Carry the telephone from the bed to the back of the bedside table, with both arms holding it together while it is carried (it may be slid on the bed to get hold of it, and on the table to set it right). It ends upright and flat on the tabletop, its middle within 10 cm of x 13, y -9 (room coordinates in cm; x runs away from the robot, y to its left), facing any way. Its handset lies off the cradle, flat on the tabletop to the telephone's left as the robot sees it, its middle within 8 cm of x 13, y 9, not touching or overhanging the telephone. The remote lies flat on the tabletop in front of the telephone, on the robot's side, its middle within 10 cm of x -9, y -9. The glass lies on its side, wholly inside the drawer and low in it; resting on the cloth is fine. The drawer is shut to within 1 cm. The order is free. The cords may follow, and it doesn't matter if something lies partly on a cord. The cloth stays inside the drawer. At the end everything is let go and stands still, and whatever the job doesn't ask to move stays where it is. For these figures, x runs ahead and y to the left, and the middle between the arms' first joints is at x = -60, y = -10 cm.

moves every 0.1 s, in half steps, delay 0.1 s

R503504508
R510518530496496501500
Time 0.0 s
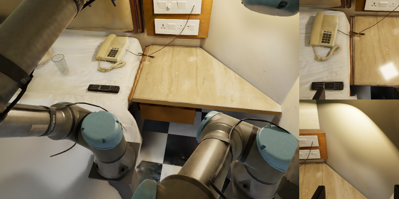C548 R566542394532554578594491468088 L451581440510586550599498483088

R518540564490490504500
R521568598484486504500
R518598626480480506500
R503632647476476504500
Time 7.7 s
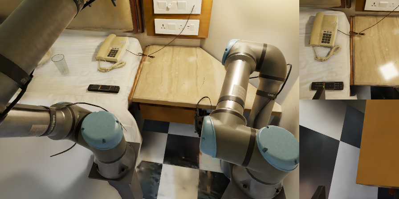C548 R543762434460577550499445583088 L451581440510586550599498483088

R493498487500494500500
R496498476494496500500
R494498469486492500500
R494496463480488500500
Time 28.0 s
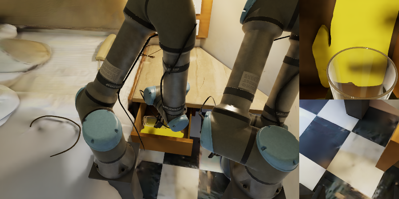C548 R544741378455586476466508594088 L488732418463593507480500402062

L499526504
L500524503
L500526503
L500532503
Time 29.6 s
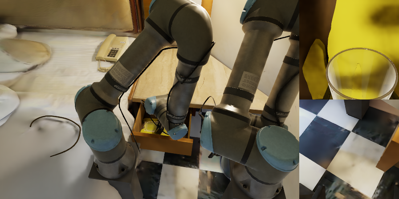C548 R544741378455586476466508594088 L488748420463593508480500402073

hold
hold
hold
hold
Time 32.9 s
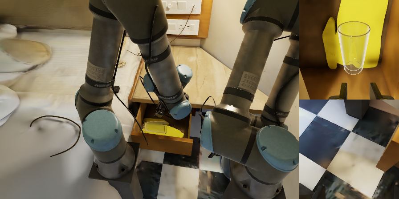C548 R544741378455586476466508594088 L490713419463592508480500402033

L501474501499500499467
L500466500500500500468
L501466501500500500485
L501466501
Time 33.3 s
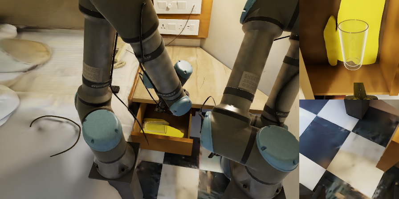C548 R544741378455586476466508594088 L490708419463593507480499402000

L501464501
L501466501
L501466501
L501478501
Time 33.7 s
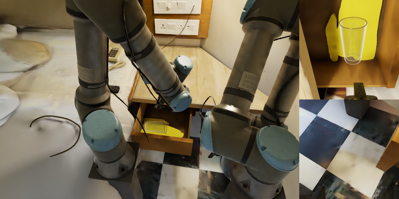C548 R544741378455586476466508594088 L490702419463593507480500402000

L501488501
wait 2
L504498504
L511498511497500500500
L521496524493500499500
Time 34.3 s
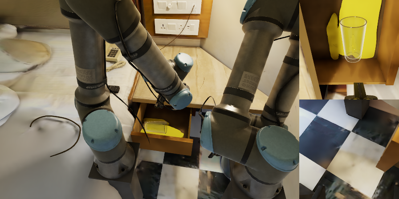C548 R544741378455586476466508594088 L490700419463593507480500402000

L530492538490498499500
L538488555487498496500
L544486569486498494500
L545484588483498492500
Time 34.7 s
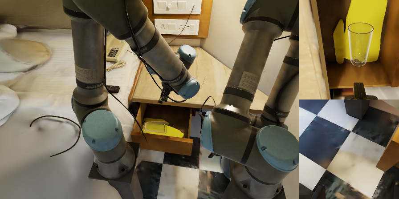C548 R544741378455586476466508594088 L497698428466594500480493402000

L542482605482498490500
L535478623480498486500
L526476639480498486500
L511470656482498482500
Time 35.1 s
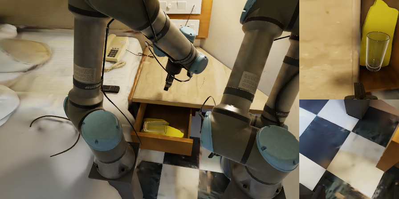C548 R544741378455586476466508594088 L503695446472595490481484403000

L494468670483498480500
L472464678483500477500
L449464684484500476500
L425460685487500473500
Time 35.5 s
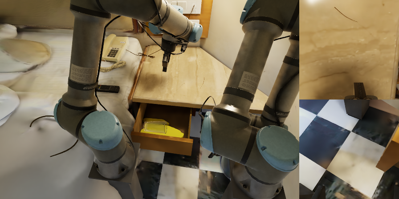C548 R544741378455586476466508594088 L502689477484597479479476405000

L400460682491498472500
L378458675494500472500
L359458664499500470500
L340458649501500470500
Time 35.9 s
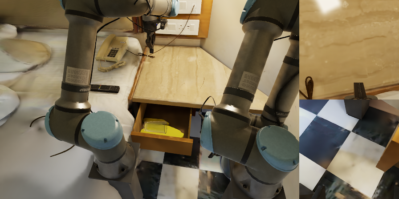C548 R544741378455586476466508594088 L484681510502597474475475407000

L326460632504500473500
L318460612506500475500
L318462592508500477500
L318464572510500479500
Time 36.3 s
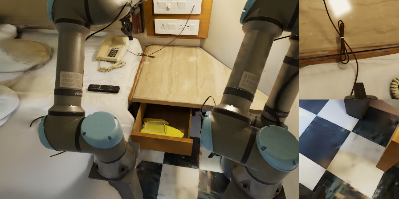C548 R544741378455586476466508594088 L452673534518595477471483406000

L325468554511500480500
L336472537511500483500
L353476526510500484500
L374480516510500487500
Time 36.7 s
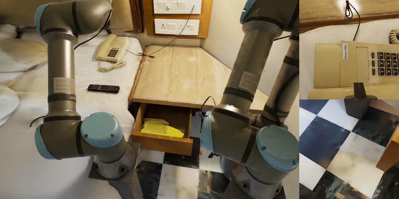C548 R544741378455586476466508594088 L421667543530594483469493405000

L398484509508500492500
L425490501507500493500
L455494500
L479498499
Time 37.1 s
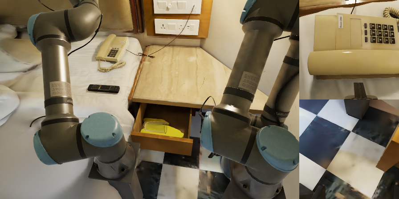C548 R544741378455586476466508594088 L404664545535593488469499405000

L494500500
hold
hold
hold
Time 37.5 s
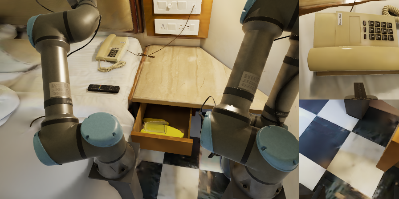C548 R544741378455586476466508594088 L403664545536593488469500405000

hold
R493492496499508490460
R487486490496514479460
R484482487494516477460
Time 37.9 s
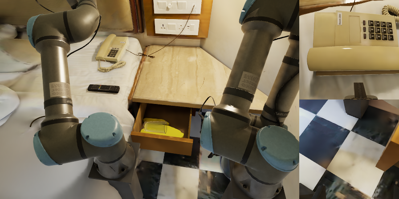C548 R544740378457587477469510594079 L402664545536593488469500405000

R484482487494516477460
R483482489496518476460
R483482489496516476460
R486482489494516475463
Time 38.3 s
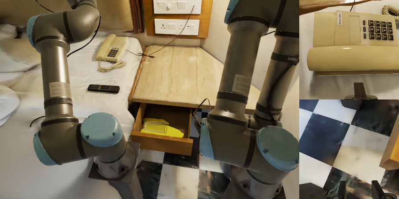C548 R541737375469592478481517597029 L402664545536593488469500405000

R484480487494518475478
R484482487494516475493
R482486490499518476500
R479486493500518477500
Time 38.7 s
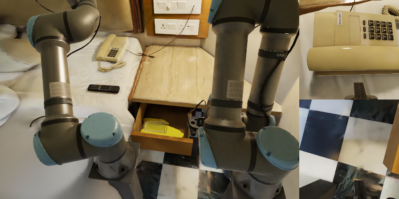C548 R538734373481596477494522597000 L402664545536593488469500405000

R479488496503518480500
R477492500506516486500
R475500506511516489500
R469502509517518489500
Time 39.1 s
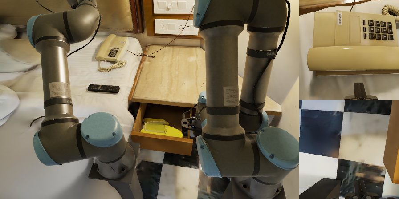C548 R534732373490598481508520598000 L402664545536593488469500405000

R475504503514514492500
R475502503514514492500
R473502504513514493500
R469502506516518490500
